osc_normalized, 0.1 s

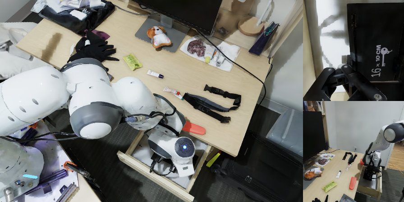R 482 -342 -167, 8 5 -100, 95 30 10, 65. Camera 231 -433 931, 30 34 -89, 74 -67 0

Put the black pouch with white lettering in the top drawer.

[0.000, 0.000, -0.015, -0.001, -0.004, -0.005, 0.43]
